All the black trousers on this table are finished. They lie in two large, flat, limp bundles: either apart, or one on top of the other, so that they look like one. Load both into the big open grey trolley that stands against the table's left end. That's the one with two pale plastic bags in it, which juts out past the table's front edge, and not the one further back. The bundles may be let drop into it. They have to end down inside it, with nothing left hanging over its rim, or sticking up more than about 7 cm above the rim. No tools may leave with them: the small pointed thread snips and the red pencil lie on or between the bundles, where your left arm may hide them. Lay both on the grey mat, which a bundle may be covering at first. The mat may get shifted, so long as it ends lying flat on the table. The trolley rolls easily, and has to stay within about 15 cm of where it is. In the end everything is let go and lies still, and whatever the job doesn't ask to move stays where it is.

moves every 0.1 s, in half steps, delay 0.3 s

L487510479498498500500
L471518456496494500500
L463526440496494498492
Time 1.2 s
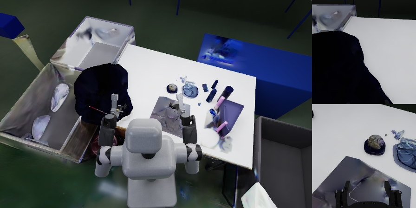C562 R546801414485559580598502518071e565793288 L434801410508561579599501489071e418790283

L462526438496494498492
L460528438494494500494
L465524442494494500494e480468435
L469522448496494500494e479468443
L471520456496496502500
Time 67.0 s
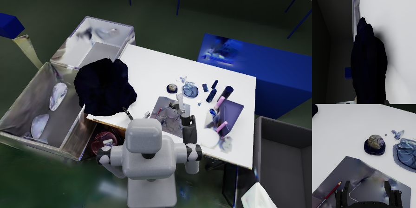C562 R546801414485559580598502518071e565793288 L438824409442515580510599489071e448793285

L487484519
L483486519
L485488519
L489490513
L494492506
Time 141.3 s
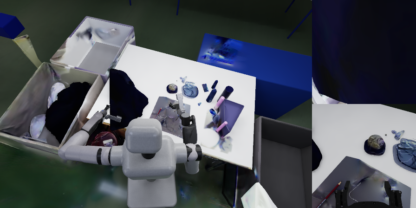C562 R546801414485559580598502518071e565793288 L400835422501569573463568437000e376753305

L506500500
hold
hold
hold
hold
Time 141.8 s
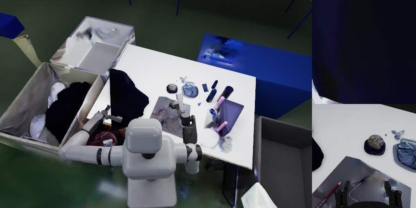C562 R546801414485559580598502518071e565793288 L402836422502569572462568437000e376753305

L512500491
L523500485
L531500478
L529502476
L527502476
L527502478
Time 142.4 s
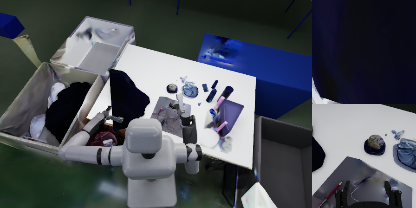C562 R546801414485559580598502518071e565793288 L405835420502569573463568437000e376753305

L515500487
L504500494
L487486487508498494514
L479470477517498487508
L464458466523498483510
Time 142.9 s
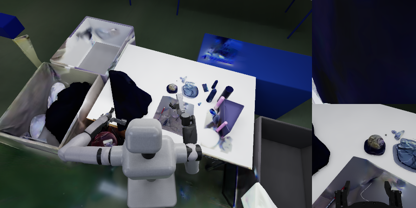C562 R546801414485559580598502518071e565793288 L412836416503569572463568437000e376752303

L458456460525498481500
L465466446525504483516
L478476433523508483514
L483492451512506491509
L489502449510508493517
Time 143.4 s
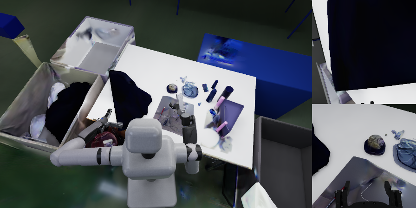C562 R546801414485559580598502518071e565793288 L409826409514553584475584452014e372744295

L497494440517512489515
L490508436512510491510
L492508436512512491517
L496500434517514489516
L491506438514510493510
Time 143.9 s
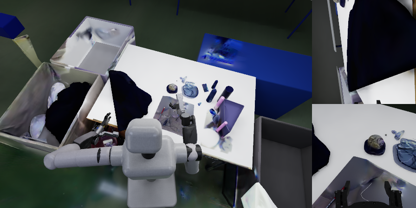C562 R546801414485559580598502518071e565793288 L409823394528536589484593467038e370737290

L497512440510512493518
L504514436512516491516
L501518444510514493510
L505526448508516496500
L511530447508518498500
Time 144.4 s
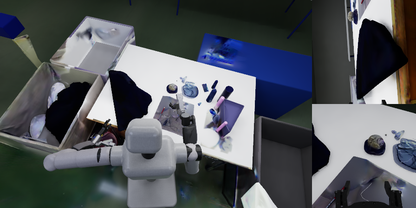C562 R546801414485559580598502518071e565793288 L412823378543520588491598482064e370739288

L504526466504512500500
L505526476500510502500
L507526478502512502500
L507526478502512502500
L501520486502508502500
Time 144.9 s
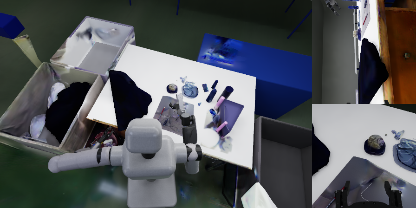C562 R546801414485559580598502518071e565793288 L416828365556513582494599488069e372746287

L499514490502506502500e509518489
L502512492502506502500e507516490
L496512492
L496510494502504504500
L498510494502504504500
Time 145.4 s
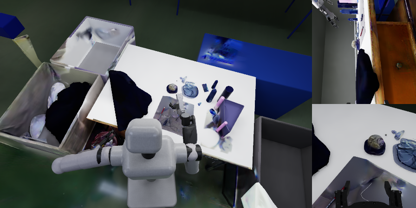C562 R546801414485559580598502518071e565793288 L419833360564512576494599489069e374751286

L498510496502504502500
L498510494
L494506500
L492502502
L490500505
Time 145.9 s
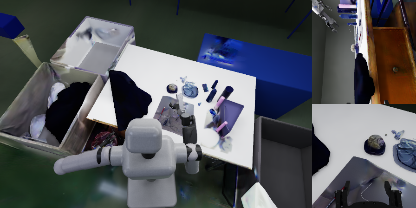C562 R546801414485559580598502518071e565793288 L421836357566512574494599490069e376754285

L492500504
L492500504
L492498504
L492498504
L494498504
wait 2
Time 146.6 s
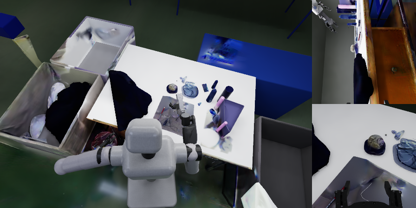C562 R546801414485559580598502518071e565793288 L421837357566512574493599490069e376755285

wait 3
L513502513500504500500
L526502527
L534500536
L538498536500504498500
L538498536
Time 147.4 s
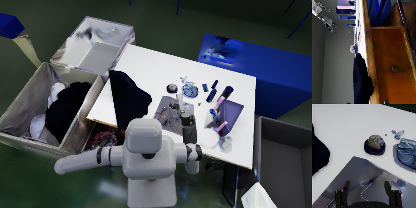C562 R546801414485559580598502518071e565793288 L421837359567513573492599490069e376755286

L536496538
L538496534500504498500
L536496534
L523498521
L512498507
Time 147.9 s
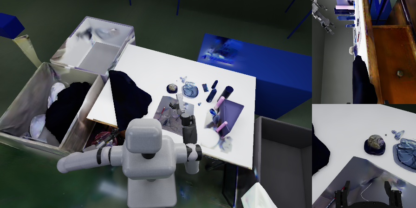C562 R546801414485559580598502518071e565793288 L429837368569513571491599490069e378758288

L506484500
L504470500
L504460500
L504462498
L504466496
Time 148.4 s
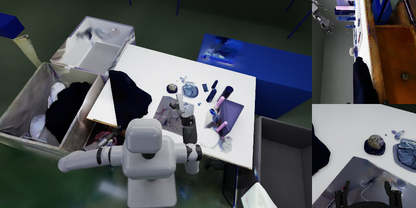C562 R546801414485559580598502518071e565793288 L432835371570513571491599490070e378758290

L504466498
L504480498
L504492498
L504498498
L504498498
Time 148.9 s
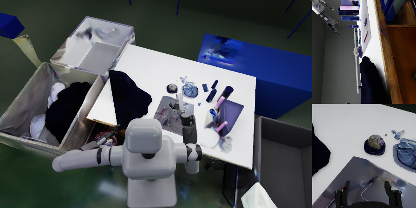C562 R546801414485559580598502518071e565793288 L432827371570513571491599490070e374751289

L504498498
L504498498
hold
hold
hold
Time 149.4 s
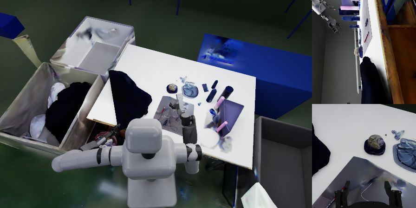C562 R546801414485559580598502518071e565793288 L432827371570513571492599490070e374750289

hold
L500500508500510500500
L503500516500520500500
L498498532502526500500
L496496536504526500500
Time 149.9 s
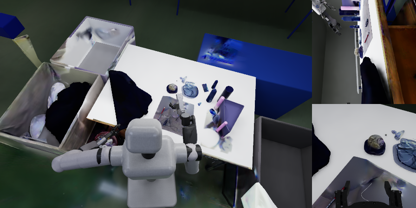C562 R546801414485559580598502518071e565793288 L433827371571513569492599490070e374751289

L494496532504514500500
L495496526502512500500
L499498520502516500500
L497496526502514500500
L497496524502512500500
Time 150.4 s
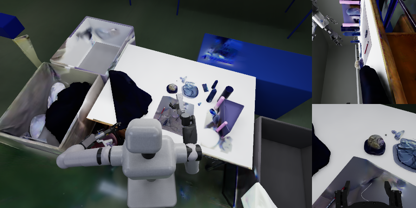C562 R546801414485559580598502518071e565793288 L434827375583513554490599492070e376756295

L497494522502512500500
L497494524502514500500
L497494520502508500500
L497496516502502500460
L496498508500500500460
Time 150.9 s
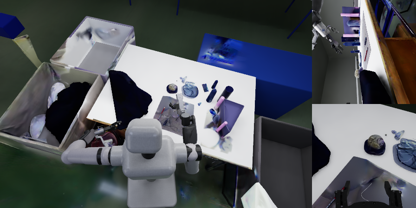C562 R546801414485559580598502518071e565793288 L434827378590513541489599493070e379759302

L498496508502498498460
L498496506502498500460
L498496504502498500460
L498496504500500500460
L498498504
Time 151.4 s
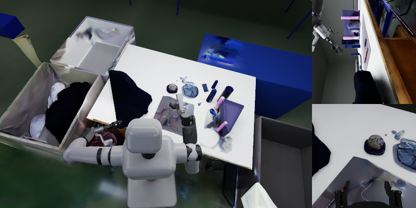C562 R546801414485559580598502518071e565793288 L434827379591513539489599494045e380761304

L498498502
hold
hold
L498470500492498498490
L498440496482496497490
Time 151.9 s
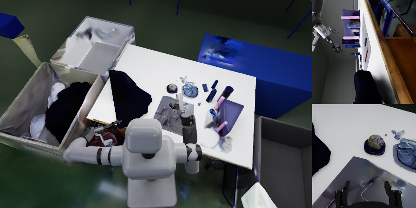C562 R546801414485559580598502518071e565793288 L434827380591513539489599494045e380760304

L496410492474496495490
L499400490466496496490
L498398494466494496490
L496402496466494498490
L496410500466494500490
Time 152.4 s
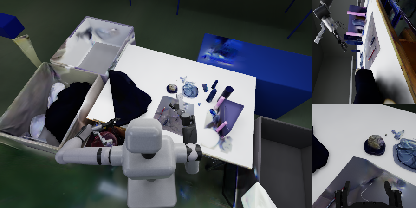C562 R546801414485559580598502518071e565793288 L433815381590517541492597478044e374749299

L494412504468492500490
L494414508468492500490
L494416508468492500490
L493412514470490500490
L491410519470488500490
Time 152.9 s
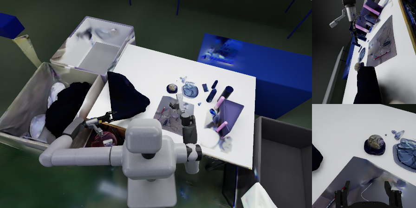C562 R546801414485559580598502518071e565793288 L430792383586529543497585447042e368727292

L491410523472486498490
L491408527474484495490
L490406531474484495490
L488404535476482495490
L490400541478480493490
